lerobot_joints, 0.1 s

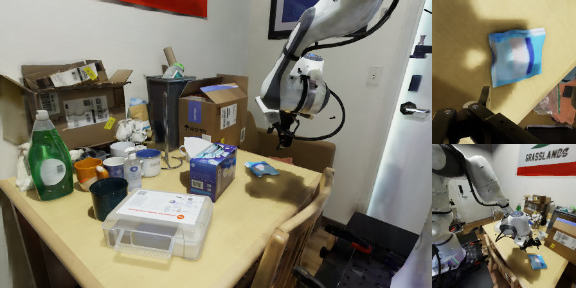R joints -15 16 -13 -139 23 182 72, 506 -320 158, 37 -26 -89, 75 -49 45, 83. Camera 100 499 449, 61 -72 -33, -76 -65 3
{"j1.pos": -15.0, "j2.pos": 16.0, "j3.pos": -13.1, "j4.pos": -138.9, "j5.pos": 23.5, "j6.pos": 181.7, "j7.pos": 72.0, "grip.pos": 99}

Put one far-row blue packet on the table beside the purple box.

{"j1.pos": -13.9, "j2.pos": 15.3, "j3.pos": -13.8, "j4.pos": -138.8, "j5.pos": 24.5, "j6.pos": 180.1, "j7.pos": 71.8, "grip.pos": 99}
